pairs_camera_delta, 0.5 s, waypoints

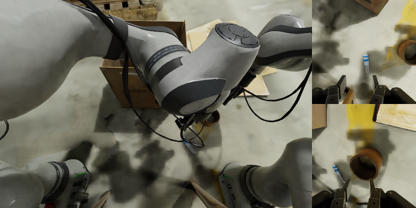R 305 -6 626, -27 72 64, 90 -5 44, 36. L 126 75 498, 2 50 87, 87 -43 23, 51. Camera 709, 1 -41 -91

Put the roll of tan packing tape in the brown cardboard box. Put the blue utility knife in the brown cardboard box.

R: position x=+5 y=+47 z=+11 rotation rx=-4.5 ry=+22.4 rz=-6.7 grip=-1 | L: position x=+29 y=+92 z=+116 rotation rx=+5.8 ry=-4.5 rz=-5.7 grip=+1
